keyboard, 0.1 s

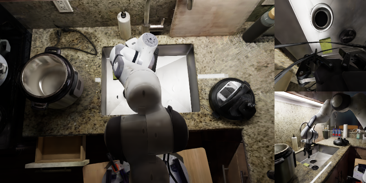R -39 1040 389, -27 96 1, -16 -4 -99, 88. Camera 989, 0 97 23, 100 0 0

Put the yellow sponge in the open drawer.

> a10 f4 s2 i1 q2
